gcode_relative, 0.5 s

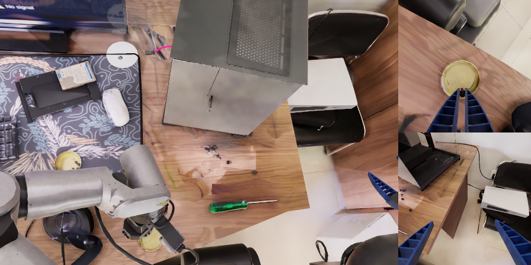R 237 -421 203, 76 29 -58, 34 -94 -2, 102. L 154 196 29, -37 2 -93, -61 75 26, 9. Camera 169 191 866, 28 -19 -94, -11 -98 16

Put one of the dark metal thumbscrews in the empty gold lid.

T2 G91 G1 X0.9 Y0.2 Z-6.0 A0.0 B0.0 C0.0 S23.8
